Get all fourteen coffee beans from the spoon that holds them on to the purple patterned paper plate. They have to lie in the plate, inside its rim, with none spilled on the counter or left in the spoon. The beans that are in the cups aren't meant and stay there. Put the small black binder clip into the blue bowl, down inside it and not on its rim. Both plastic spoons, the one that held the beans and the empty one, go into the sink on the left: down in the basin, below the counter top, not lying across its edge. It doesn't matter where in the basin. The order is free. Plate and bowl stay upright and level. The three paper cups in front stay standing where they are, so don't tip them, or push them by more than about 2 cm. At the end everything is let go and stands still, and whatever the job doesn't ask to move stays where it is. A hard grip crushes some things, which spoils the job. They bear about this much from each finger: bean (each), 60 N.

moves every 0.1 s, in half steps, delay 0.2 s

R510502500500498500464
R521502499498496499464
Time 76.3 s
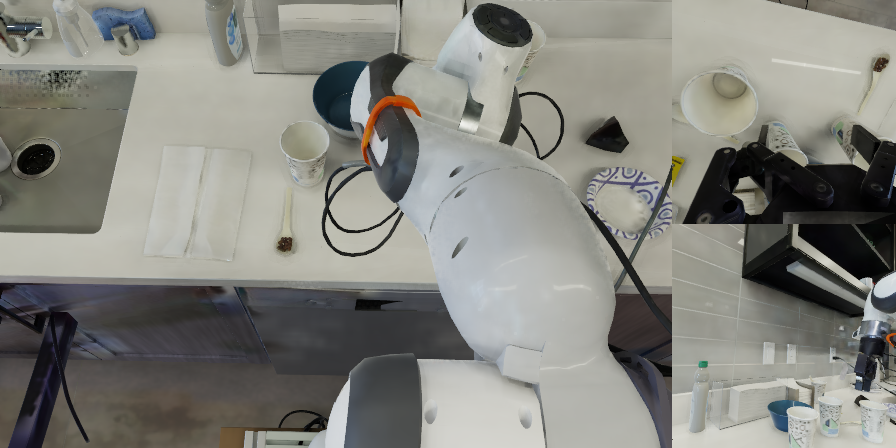C564 R532700374481598509402483487084e532593256

R548506498498488496467
R575508497497482495476
R615512496495474491486
R643512496495468488495
R664514496493462486500
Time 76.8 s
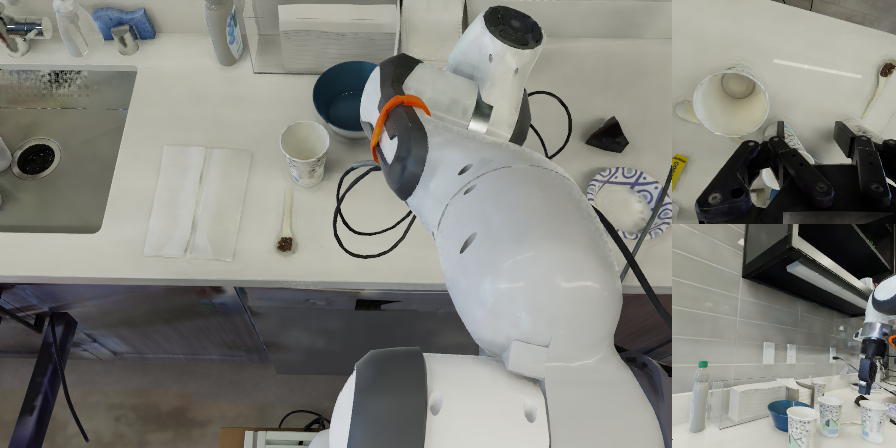C564 R537701373482598509403484482051e532593257

R674516496491460485500
R676524497491458485500
R675532499493458484500
R670544498493456484500
R669554499494456485500
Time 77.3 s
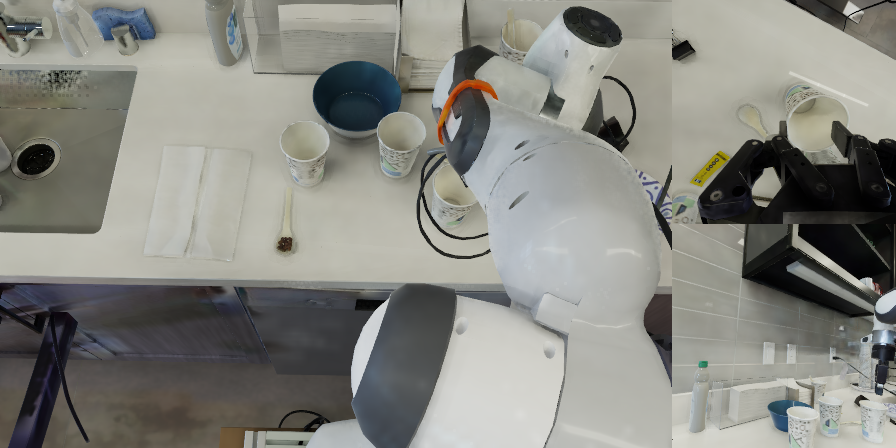C564 R566704372489599505408491462049e535594265

R662562504496458486500
R659568509497460485500
R639564511499466486500
R618558514500470490500
R588542516501478493500
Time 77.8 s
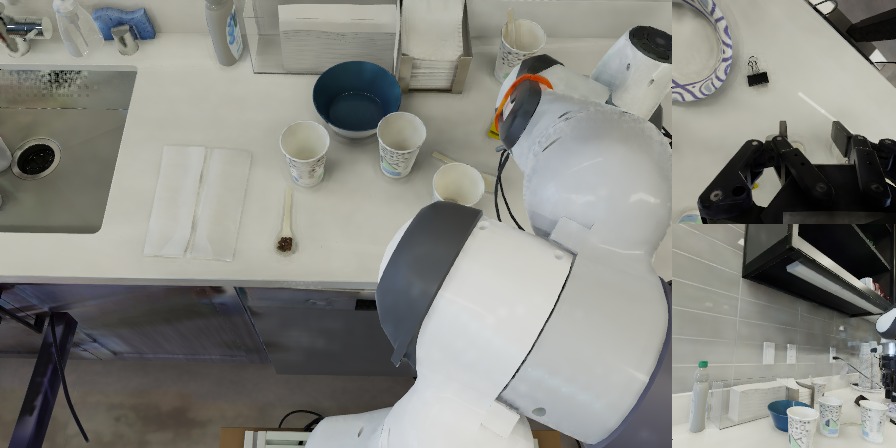C564 R595714370496600500420497440049e539596279

R566528518503484497500
R541514516503490497500
R526504516504494498500
R517498514504496498500
R514496511
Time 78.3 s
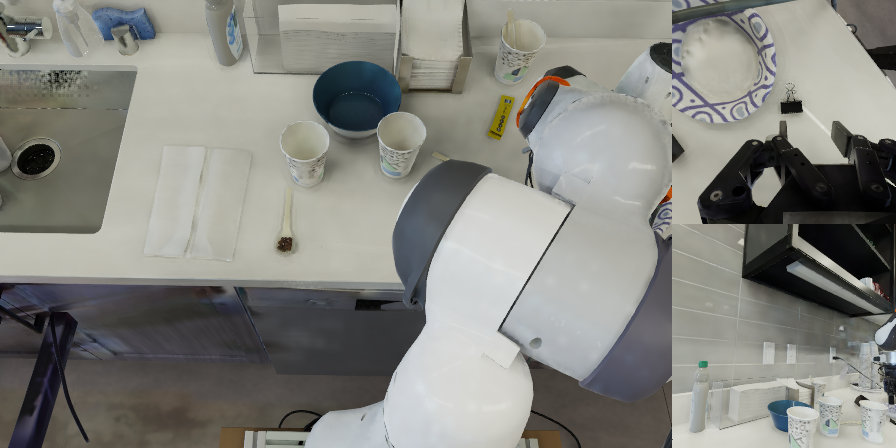C564 R607722370500600498427499432049e542600289

R512496510
R512496510
R512498507
R509500505
R506502502
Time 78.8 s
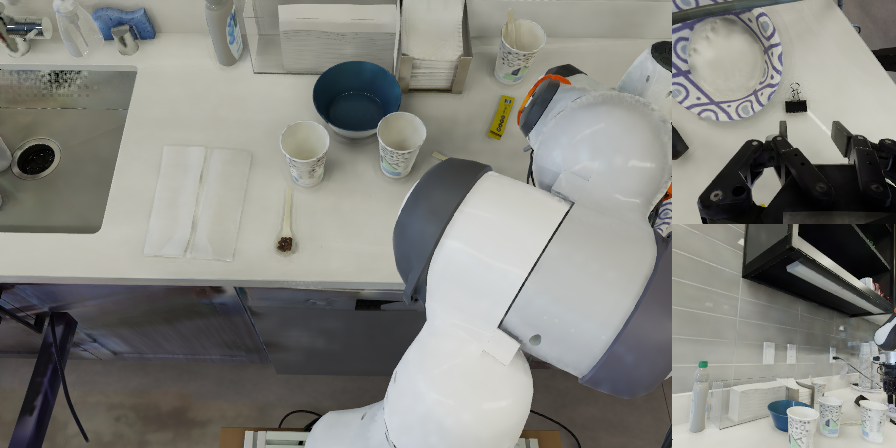C564 R608722371501600499428500431049e542600289

hold
hold
hold
hold
hold
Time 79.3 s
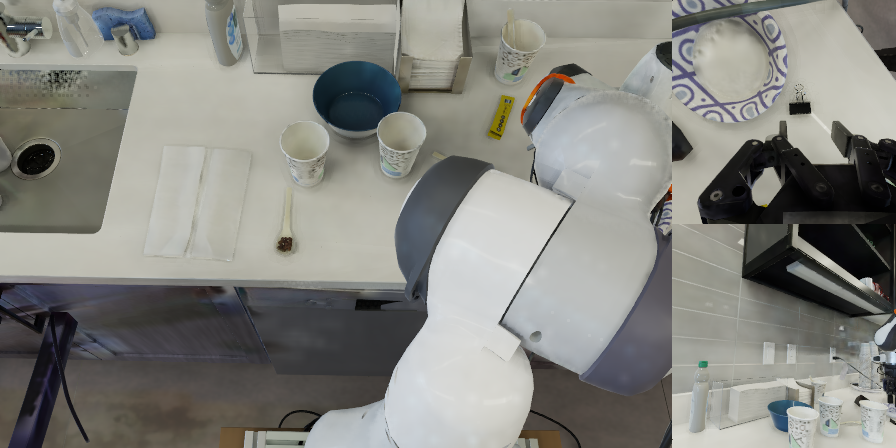C564 R610722371501600500428501430049e542600290

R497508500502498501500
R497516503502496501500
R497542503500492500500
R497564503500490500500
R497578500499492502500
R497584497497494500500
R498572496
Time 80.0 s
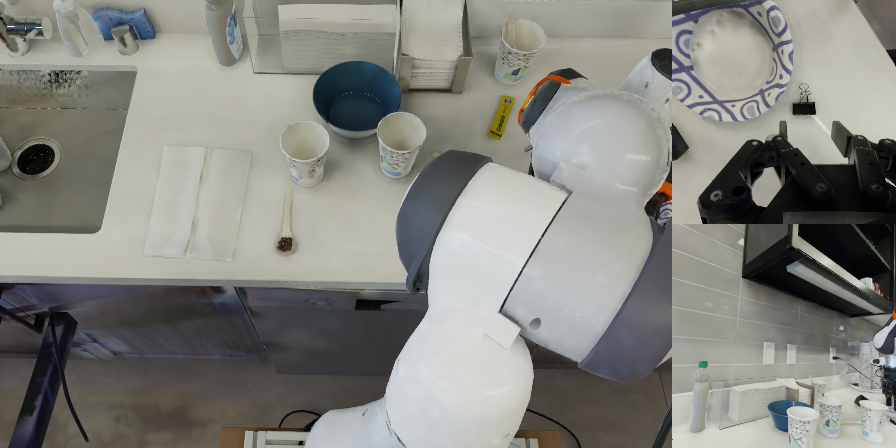C564 R610727373500600501431501428049e543602293

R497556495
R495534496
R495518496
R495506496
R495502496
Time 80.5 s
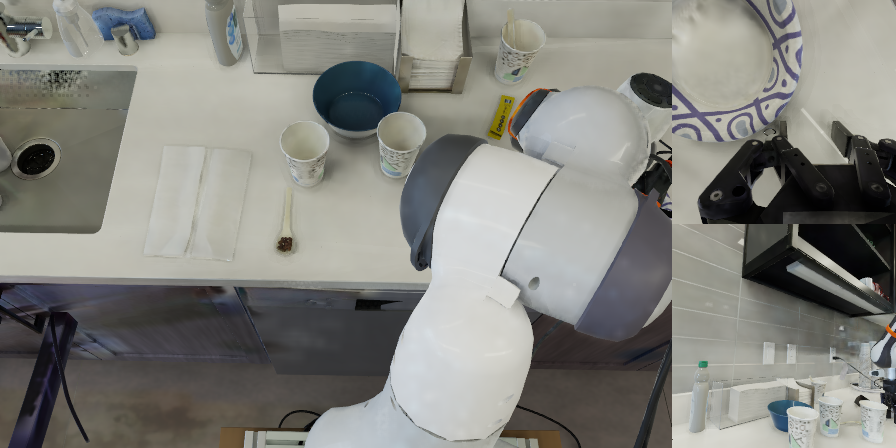C564 R610739373501600499432500427049e544606300

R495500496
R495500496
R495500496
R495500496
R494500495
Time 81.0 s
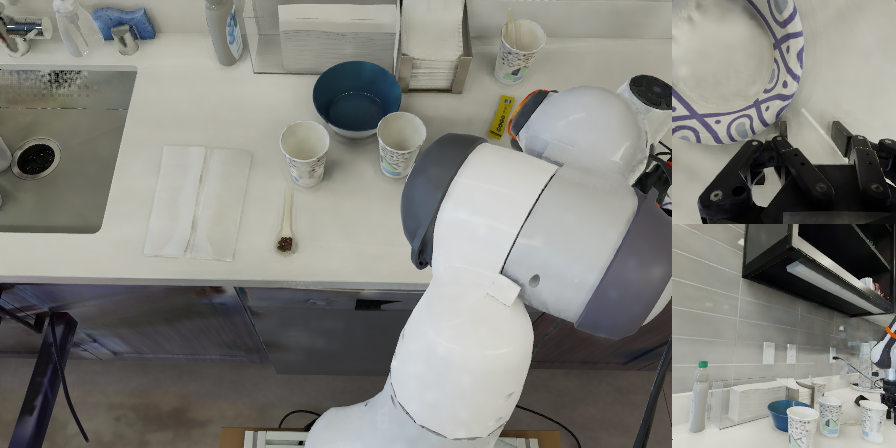C564 R610739373501600499432500427049e545606301

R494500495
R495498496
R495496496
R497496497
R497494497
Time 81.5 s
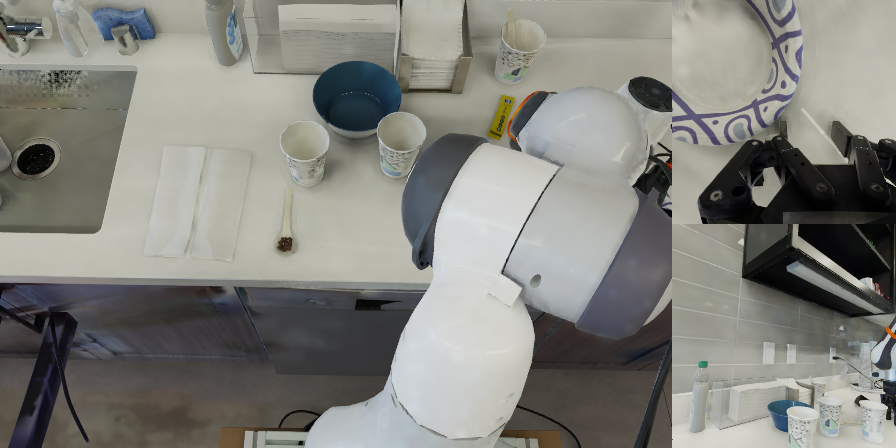C564 R610740372501600499432500426049e545606301

R497494497
R497488500
R497482500
R499468514
R500456528
R499440558
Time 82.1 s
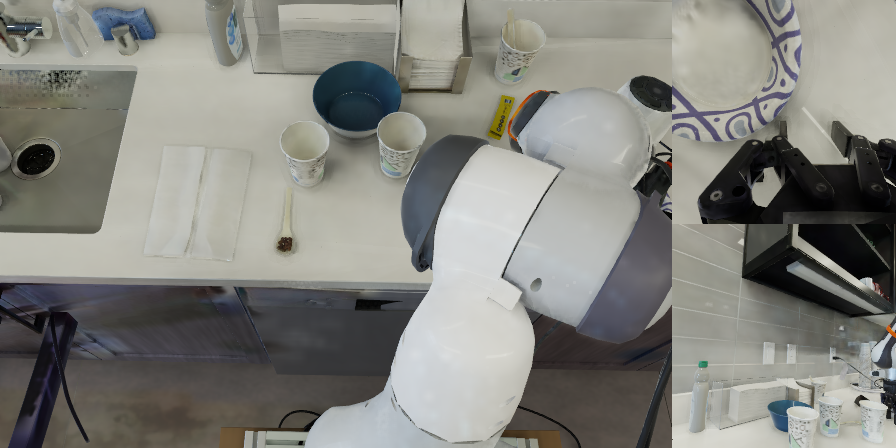C564 R609738373501600500432501426049e545606300

R500428585496504502500
R501428599494506501500
R503438606493508499500
R506462588490506500500
R508484569488506498500
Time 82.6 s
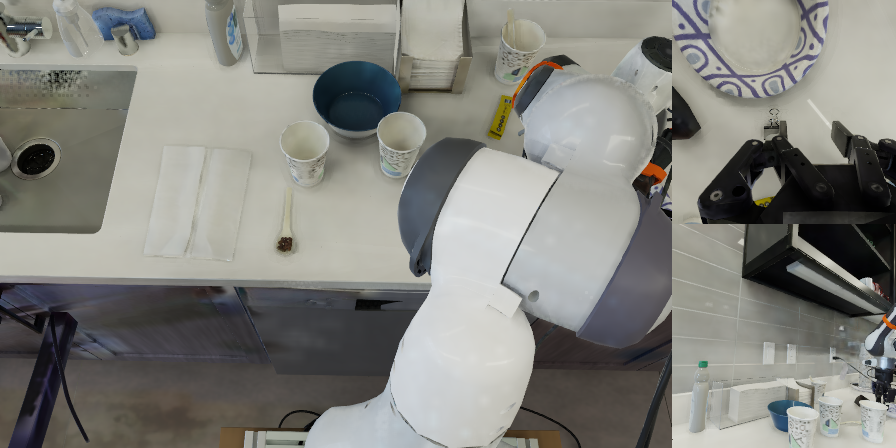C564 R609726385500600505433503426049e544605299

R508504543488506498500
R508514525488506498500
R507516514487506500500
R504514508489506501500
R504512508490506500500
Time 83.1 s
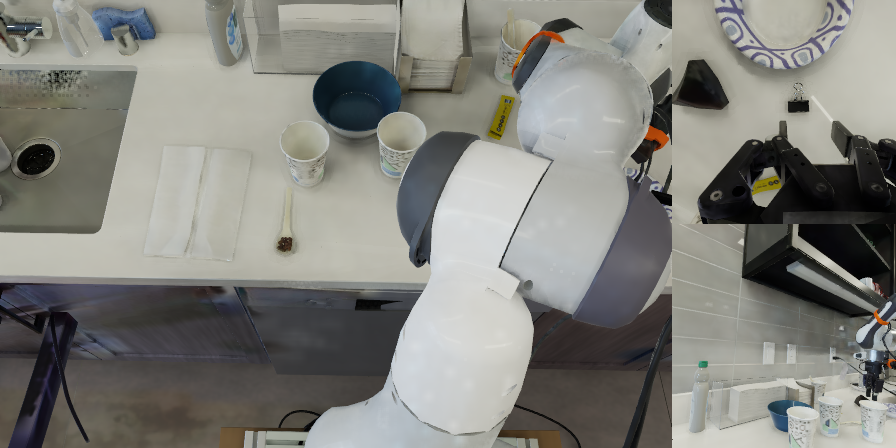C564 R609721394500600505432504427049e544608303

R506508508491504498500
R506506505494502498500
R506502502
R504498498
R504496495
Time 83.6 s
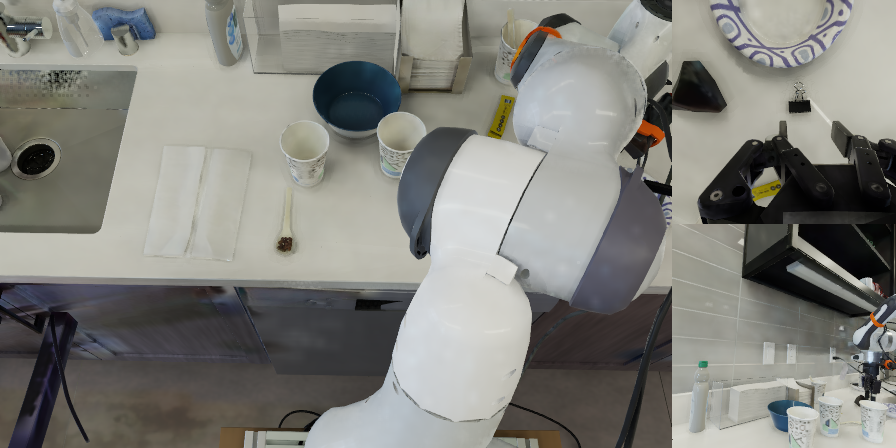C564 R609723396499600501430500428049e545610306

R501496496
R498496496
R498498496
R497498497
R497498497
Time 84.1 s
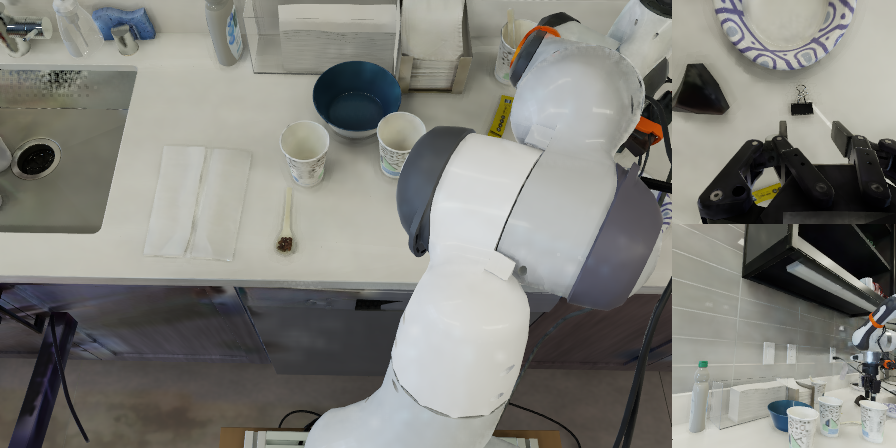C564 R610723396500600500431500428049e545611307

R497498497
R497498497
R497508497500496500500
R497516497500494500500
R498540496500490500500
R500564497502484501500
R503580500503484500500
R505590507504486498500
R507580511506492499500
R507568514507494501500
R507546514509496502500
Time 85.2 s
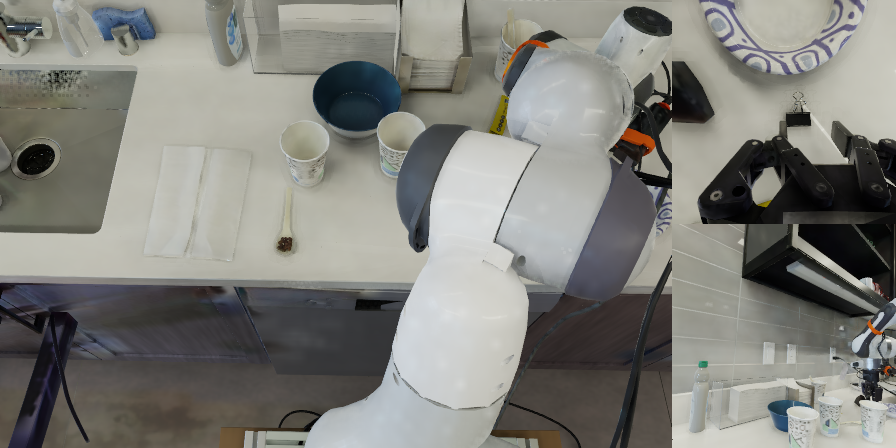C564 R609732393501600497435498424049e545613309

R507532514510496503500
R506520515510496503500
R504514514510496503500
R504514514509496502500
R504514514509498502500
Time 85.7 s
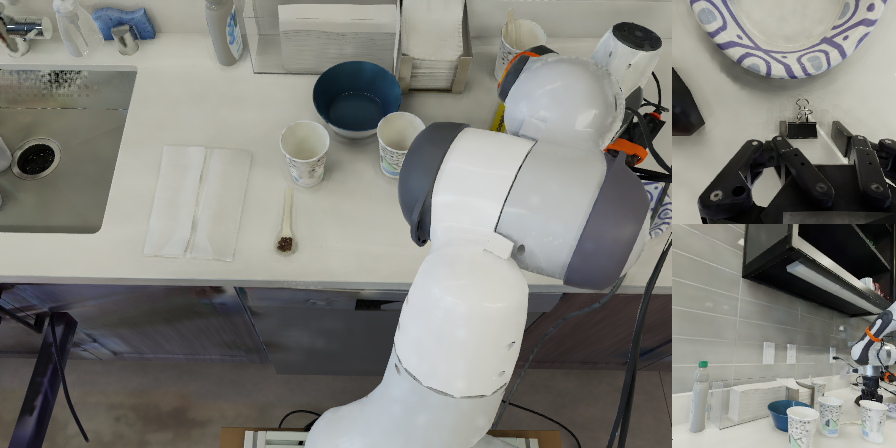C564 R610738393502600496435498424049e546615312

R504514514509498502500
R502512510507498504500
R503510505
R502506501
hold
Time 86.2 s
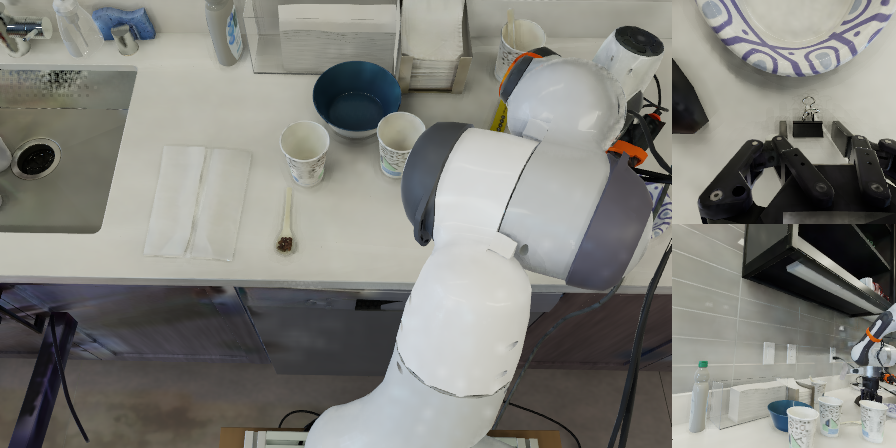C564 R610739395501600499436500423049e547616312

hold
R496498502
hold
hold
hold
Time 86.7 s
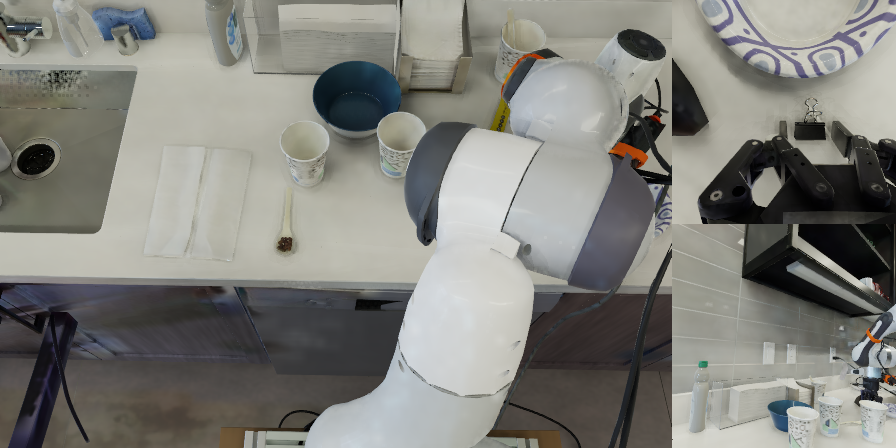C564 R610740395500600500436500423049e547616313

hold
R500498500500500500460
R500498500500500500460
R500498500500500500460
R500498500500500500464
R498498499498500499469
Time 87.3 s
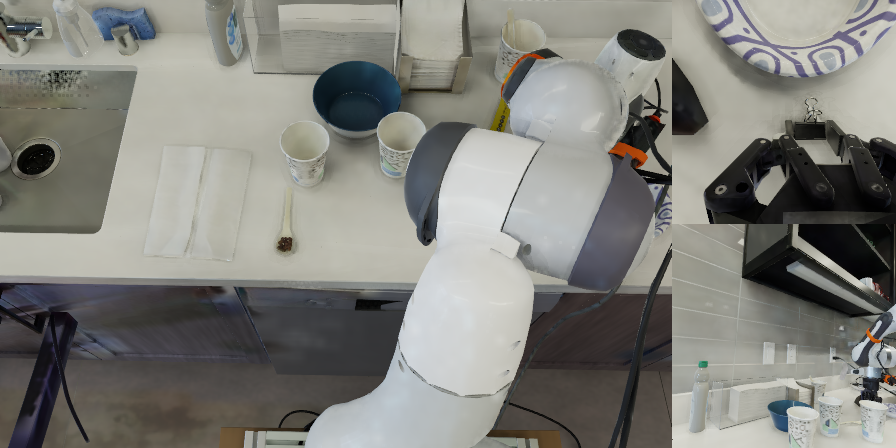C564 R610740395500600500436500423034e547616313

R498498499498500499469
R500498497498500499469
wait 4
R501492496
R501486496
R501468496
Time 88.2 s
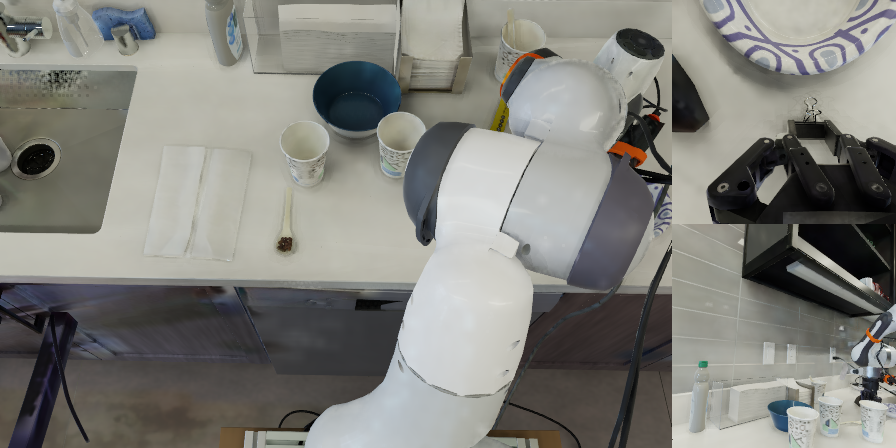C564 R610740396500600501437501423031e547616312

R500452497
R487434500
R475422502497502500490
R446422515496506502490
R422428526496508502490
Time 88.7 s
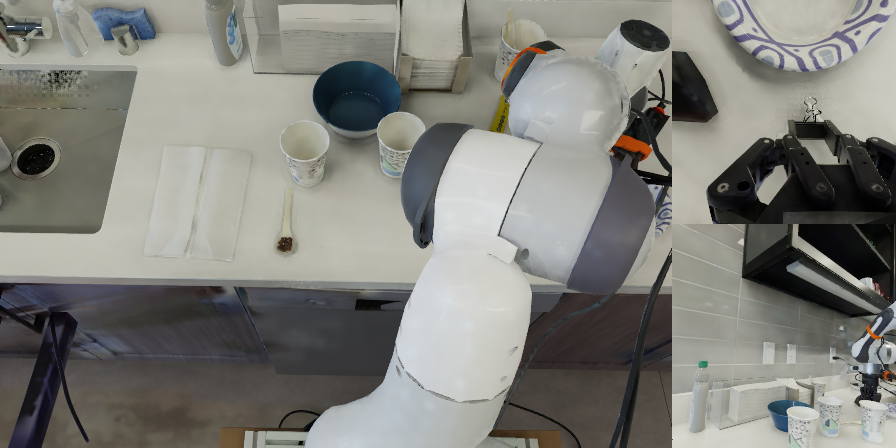C564 R610734396501600502437502422031e546614311

R388444542496510502490
R364460551496510499490
R345472559496510499490
R338478561496512499490
R338478561496512499490
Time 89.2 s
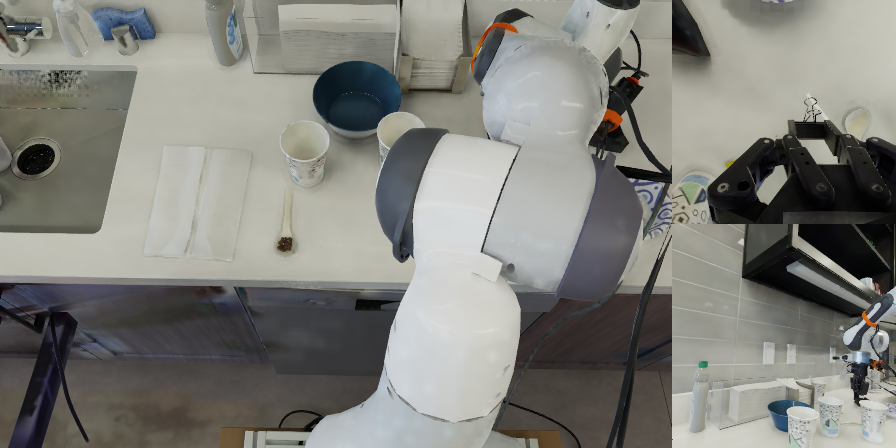C564 R592723405500600502434502425031e539609307

R343476562496512499490
R346474565496514499490
R349474567496514499490
R351478571494514498490
R351484574494514498490
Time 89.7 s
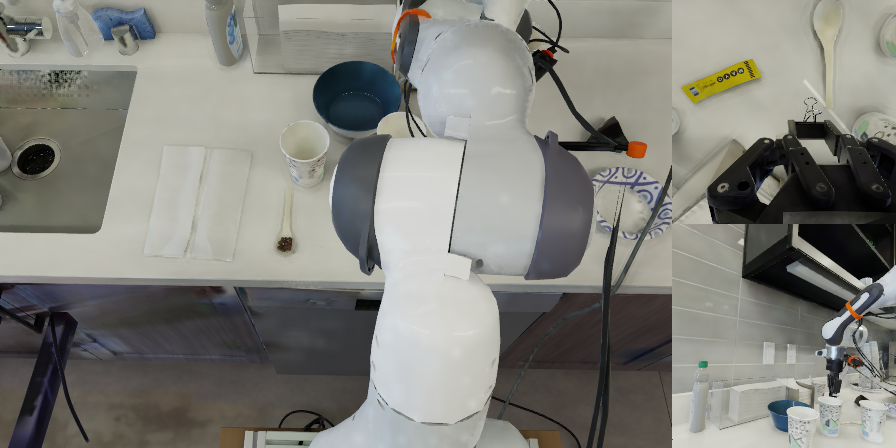C564 R558719417499600502430501429031e530609308

R355496572494512495490
R355504569494512495490
R375512558494512495490
R392514549495512496490
R427516535495510496490
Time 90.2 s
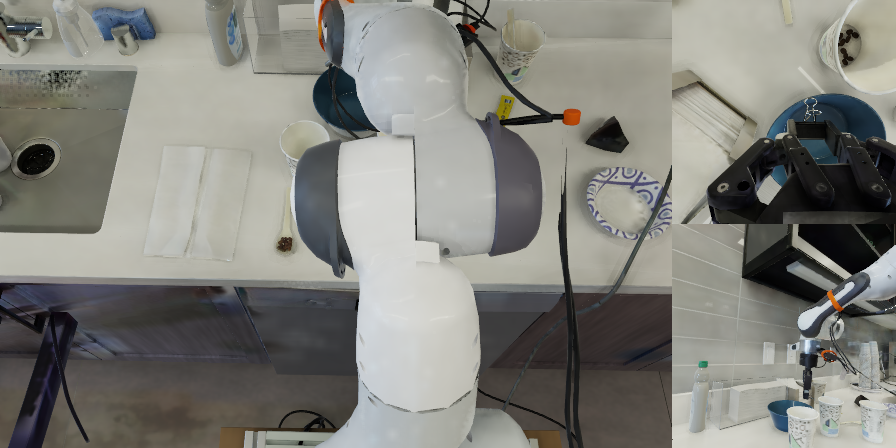C564 R526715428498600502425500433031e522613312

R453514526495508496490
R480512518495506496490
R497508513495504496490
R505506509495504496490
R506506508495502496490
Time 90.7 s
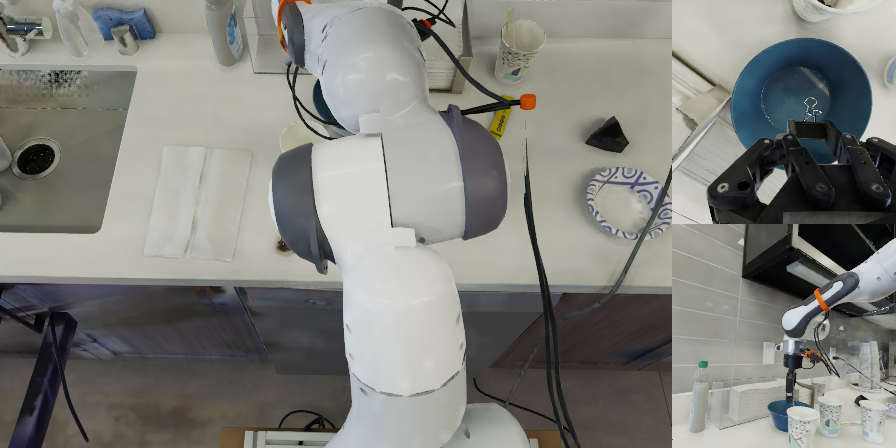C564 R512717432499600502423500436031e517617316

R506506508495502496490
R506506508
R506506508
R505506507
R502504504
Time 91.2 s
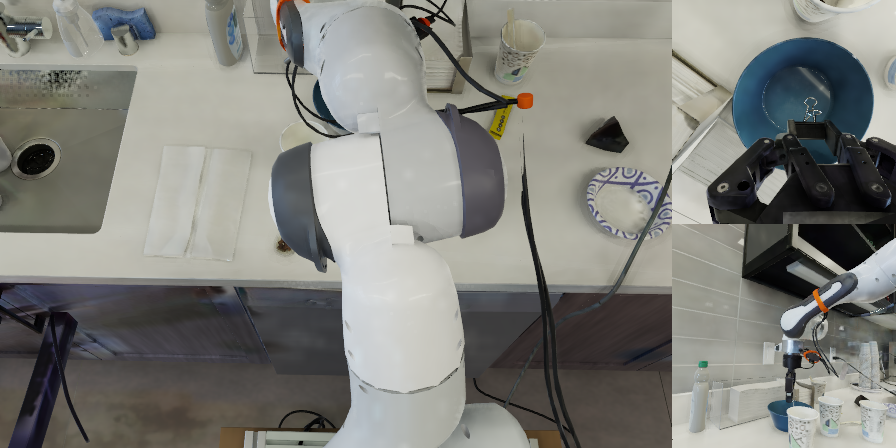C564 R512717433500600501423501436031e517618317

hold
hold
R498496499
R500498497
R500498497
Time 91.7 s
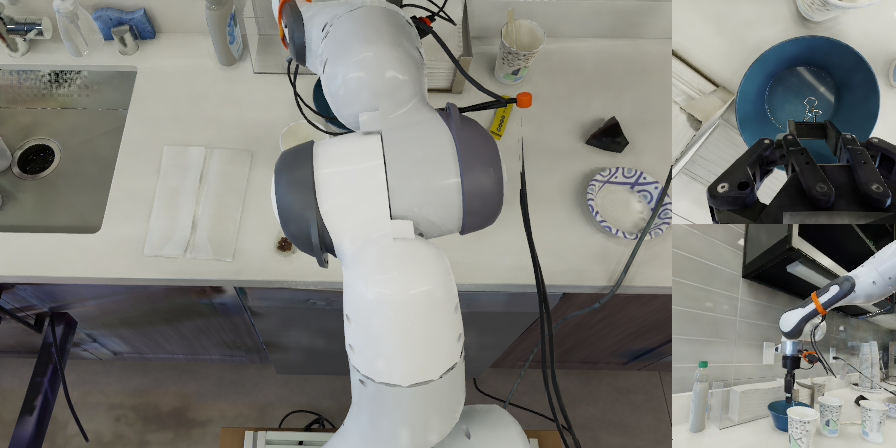C564 R513718434501600500422500437031e517619318

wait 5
R499508494
R499518494
R499544492
R499568492
R500586497
R500598503
R501588508
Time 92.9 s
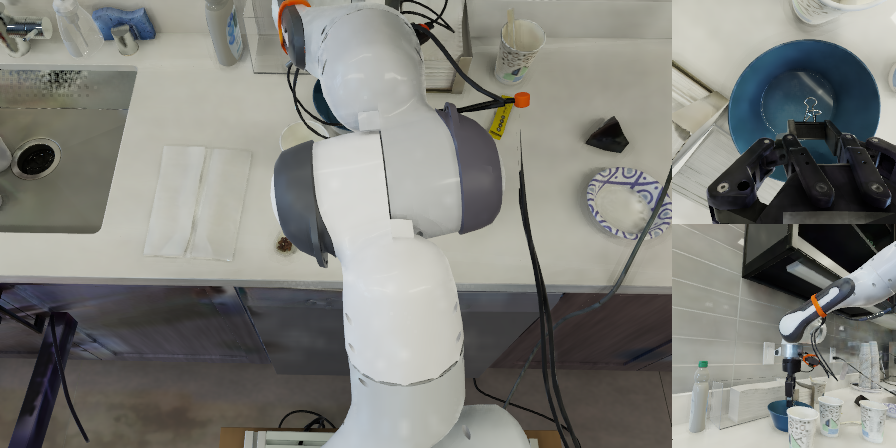C564 R513722432501600498422499437031e517620319

R500574510506500502490
R500548510506500502490
R498530512507500504490
R498516512507500504490
R497508510507500504490
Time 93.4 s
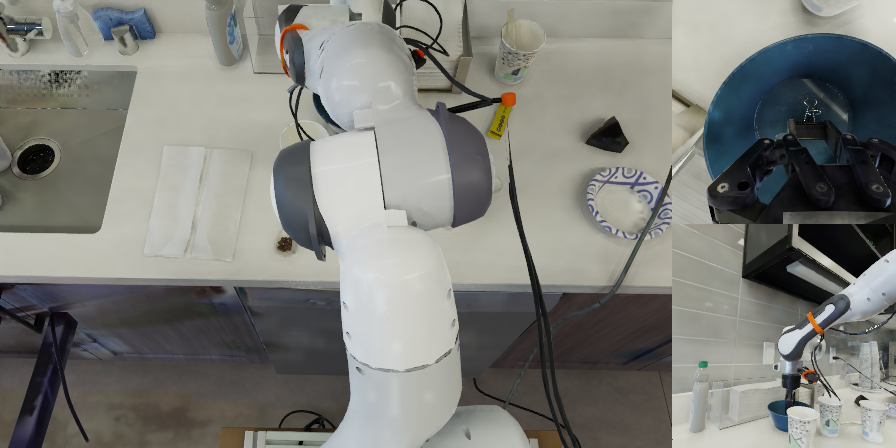C564 R513736431502600497423500437031e516624322

R498508509506500502490
R498508509506500502490
R498508509505500504490
R498508509505500504490
R498508506
R497506503
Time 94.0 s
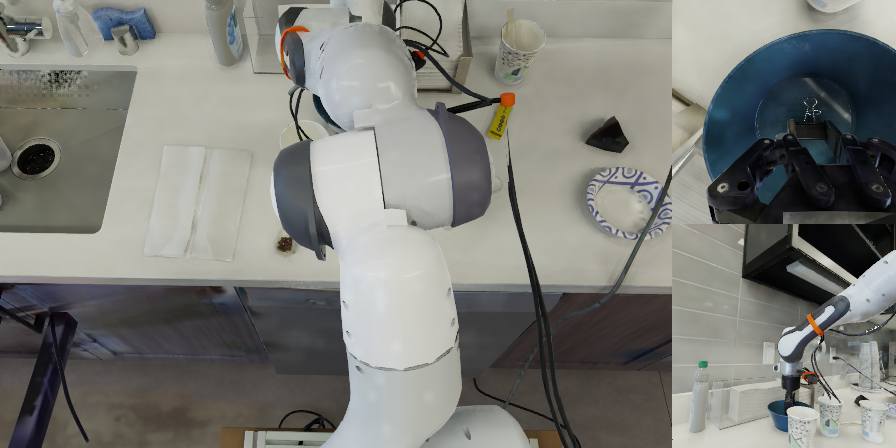C564 R513736432502600498422500437031e516624323

R497504500
hold
hold
hold
hold
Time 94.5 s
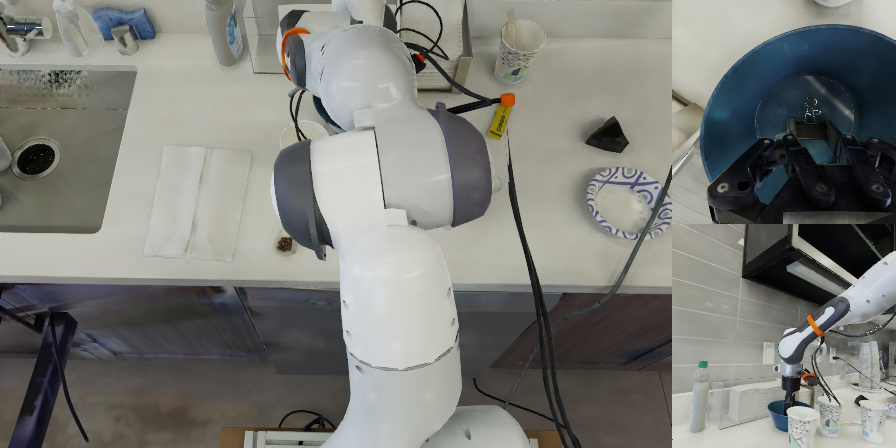C564 R513737432500600500422500437031e516624323

R500498500500500500514
R500498500500500500513
R500498500500500500513
R500498500500500500507
hold
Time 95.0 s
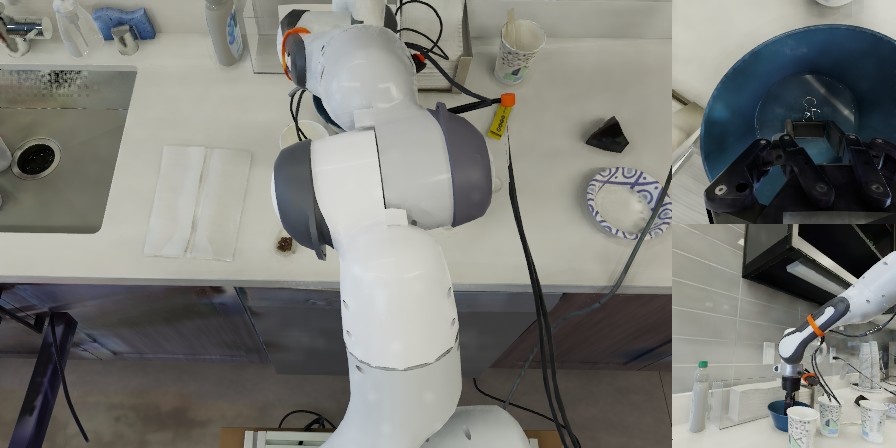C564 R513737433500600500422500437041e516624323

hold
R500490500
R500484500
R506462499
R510440498498498499500
R523408491497496497500
R537384481492494494500
R560366472489490491500
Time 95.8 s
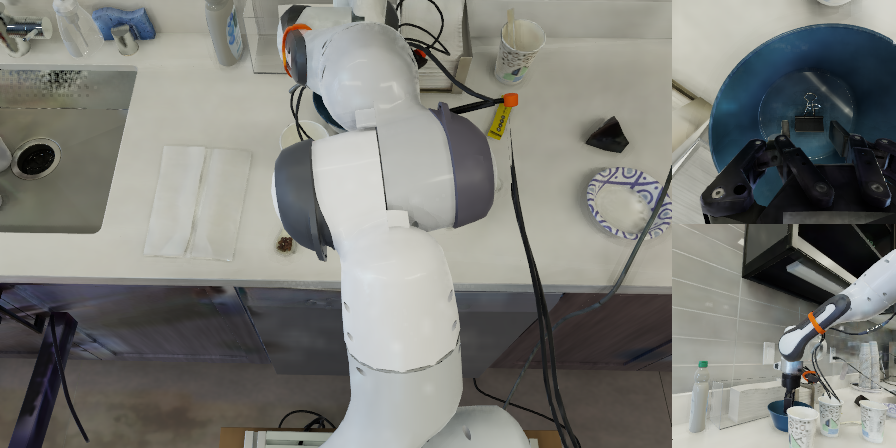C564 R513734433500600501423500437044e517623321

R579358464487488487500
R599374455486486486500
R616392448484484484500
R631426439484484484500
R642452435484484484500
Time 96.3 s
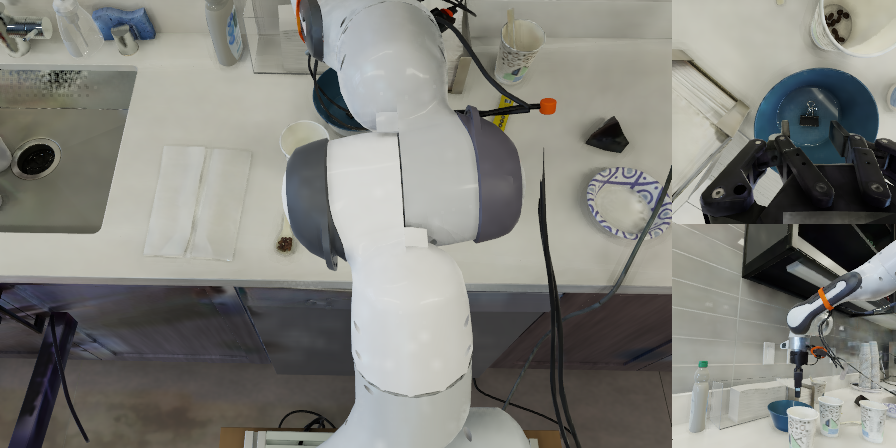C564 R524711430502600498427500432044e521616315

R651480427484486484500
R656500418484486484500
R638518411484486484500
R619530409487486484500
R578546414489486485500
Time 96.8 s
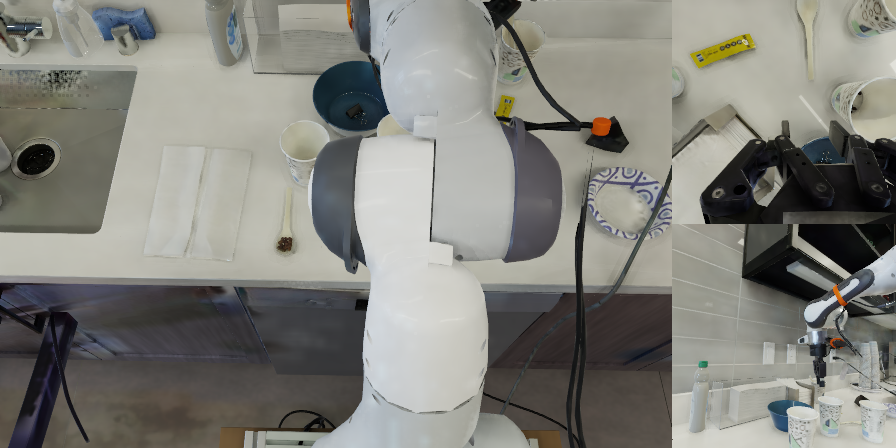C564 R550705421510599491434500425044e527611311

R546560422491486485500
R512566432493486486500
R491566441495488488500
R483548455498490490500
R481532466499492492500
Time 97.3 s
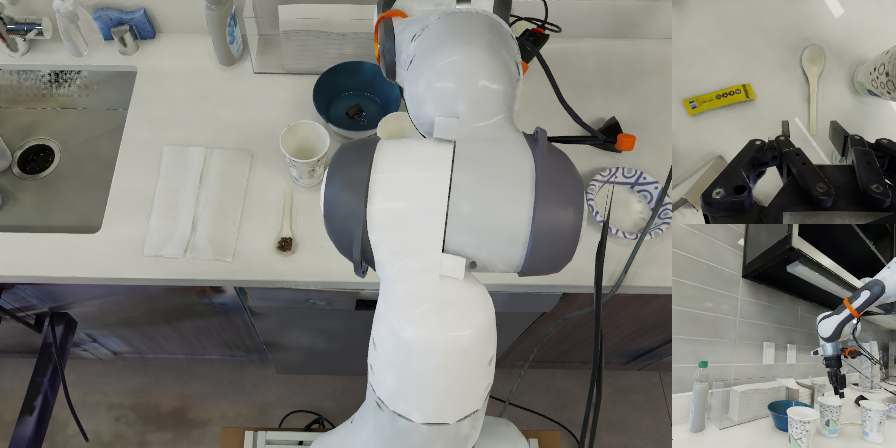C564 R563716408517598485440498420044e529609308

R491510477502496491500
R500496484502500491500
R505488488502502491500
R506484492502502494500
R506486492502502494500
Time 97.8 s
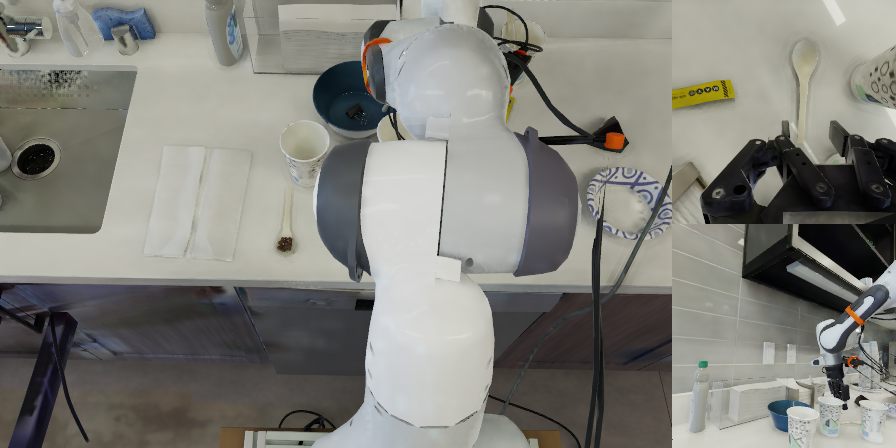C564 R560724404519597485444498417044e528608307

R506488492502502494500
R505490494502504494500
R501494496
R500496497
hold
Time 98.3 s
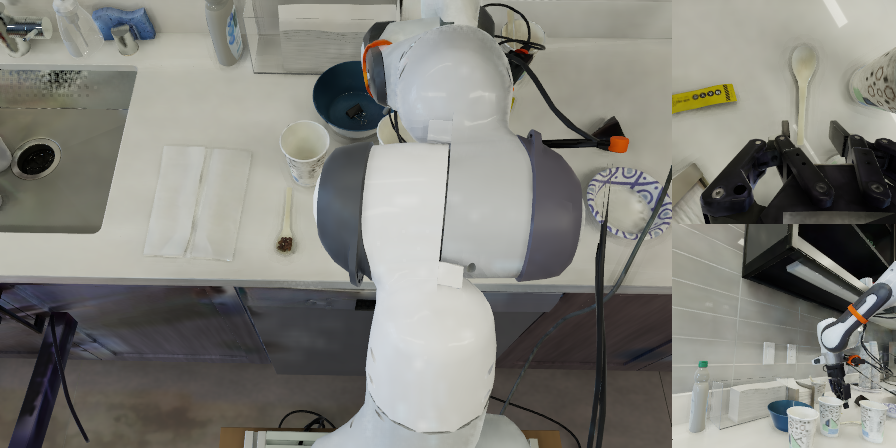C564 R560722403521597485443500418044e528607306

hold
R504502501
R504502501
hold
hold
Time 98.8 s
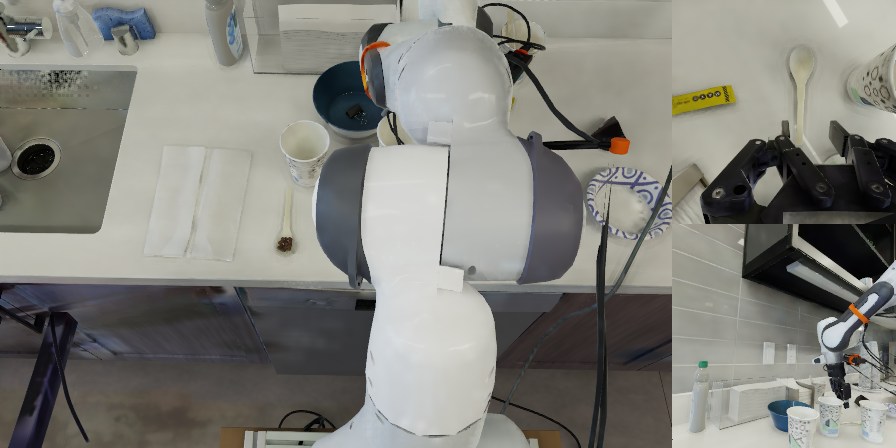C564 R560722403521597486443500418044e528607305

hold
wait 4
R502510501498500499488
R506518499498500499488
R509542495500500500491
R515562491
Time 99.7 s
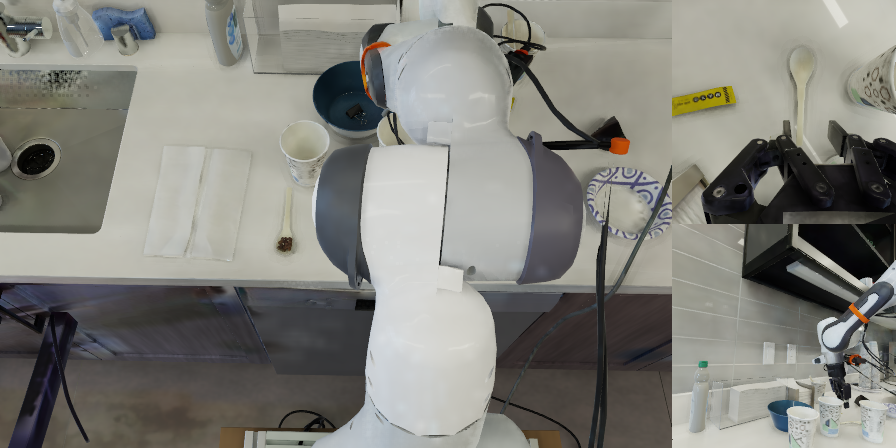C564 R560722403521597486443500418037e527607305

R517574488
R520578488
R518566491
R515554494
R511534499
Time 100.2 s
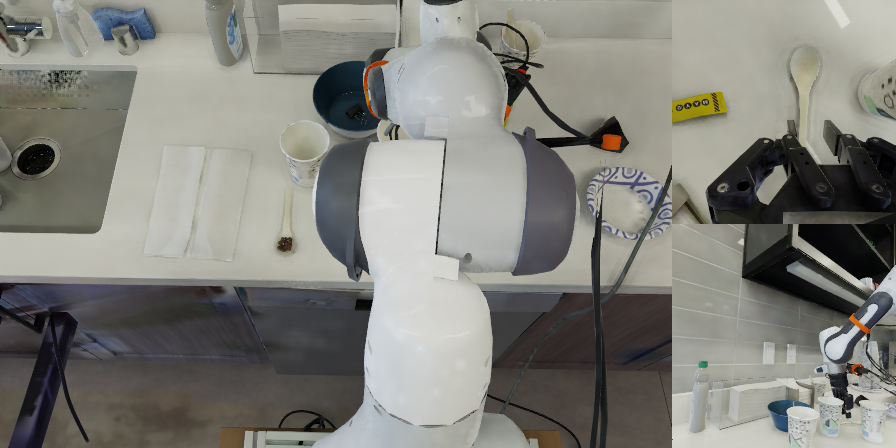C564 R563732400522597486443501418032e527609308

R507522501
R506512502
R503506503
R503504503
R504504501
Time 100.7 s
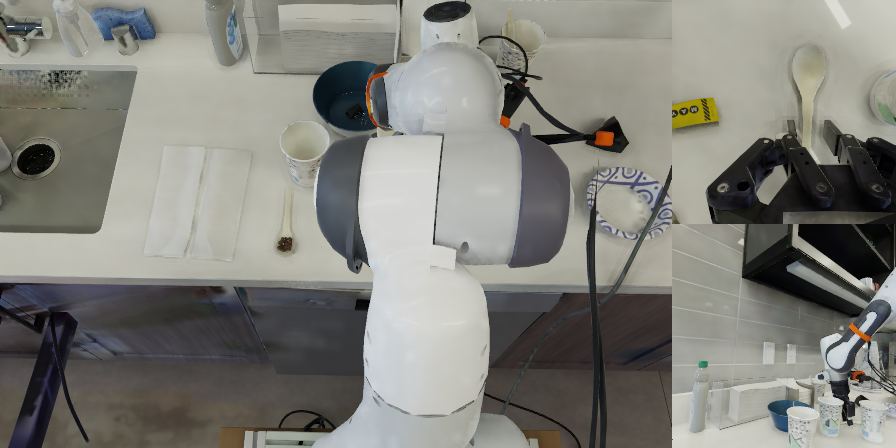C564 R564738400522596486443501418032e527611310

R503504503
R500504503
R496504502
R495504503
R495502503
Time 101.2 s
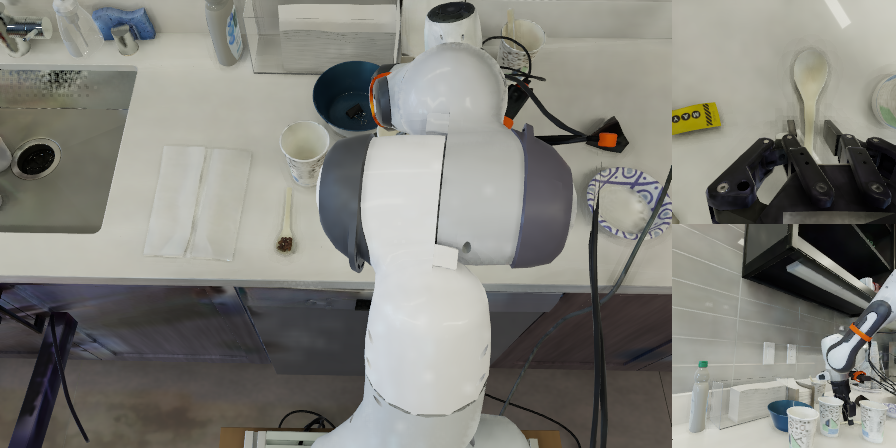C564 R565738399522596486442501418032e528611310

R497500503
R497500503
hold
hold
hold
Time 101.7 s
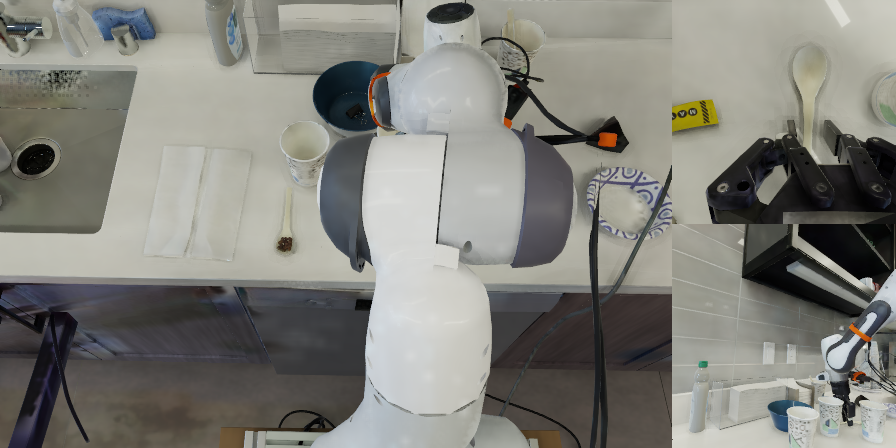C564 R564738400521597486442501418032e528611310

R502500501498500499468
R502500501498500499468
R500500500498500499471
R501500498498500499480
R500498497498500499489
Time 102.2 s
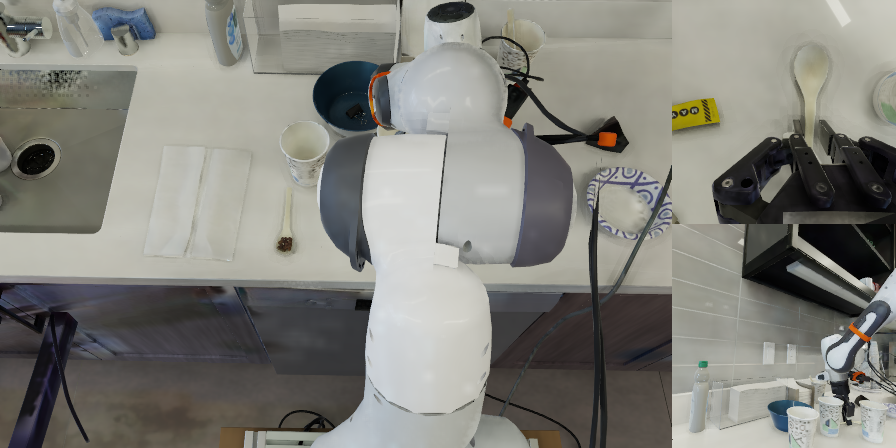C564 R564738400521597486443501418016e528611311

R500498497498500499491
R500498497498500499491
R500498497498500499491
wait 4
R498490499
R497484500
R493462505
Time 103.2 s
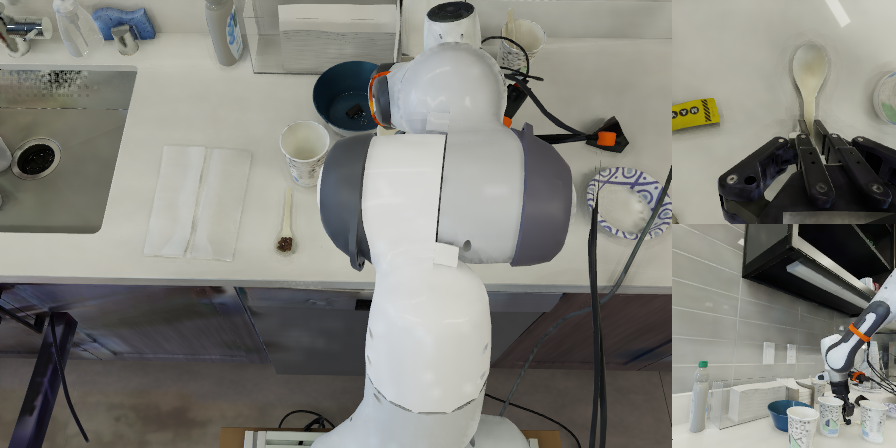C564 R564738400521597485443500418009e528611311

R489444507
R485426509
R482416506
R486426501
R490442497
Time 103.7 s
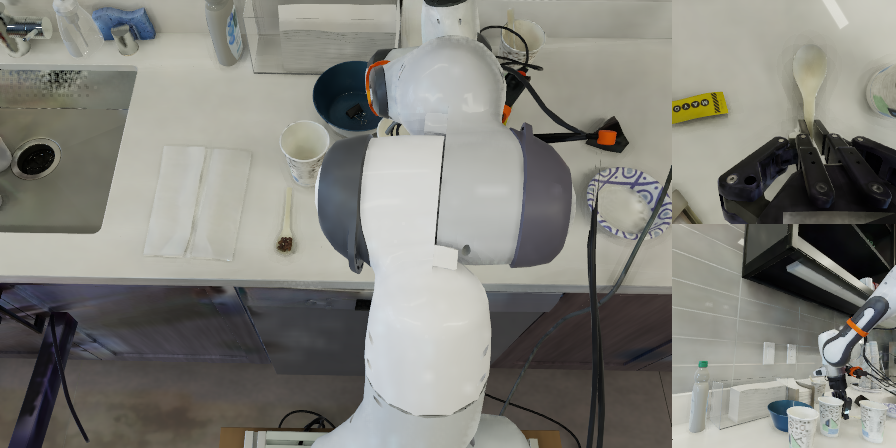C564 R563732402522596485443500418009e528610310

R495464493
R499480492
R500490490
R499492492
R501492493
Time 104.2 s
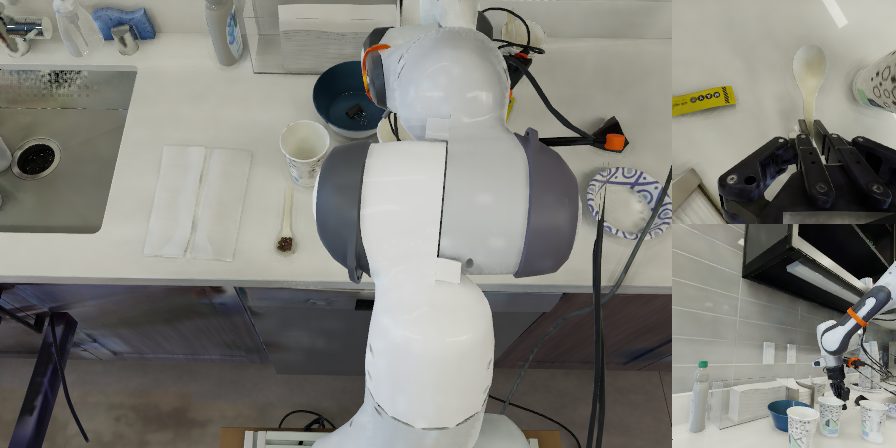C564 R561725403521597485443500418009e528608307

R499492492
R498492493
R498494493
R498498493
R498502493
